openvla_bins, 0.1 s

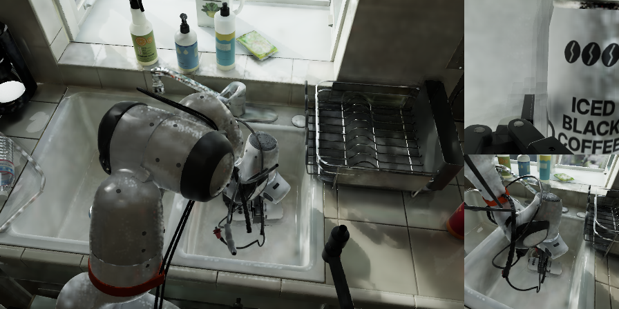R 70 174 1237, -1 61 79, -6 -79 61, 72. Camera 919, 0 -61 -79

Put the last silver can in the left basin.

128 129 128 128 128 129 163
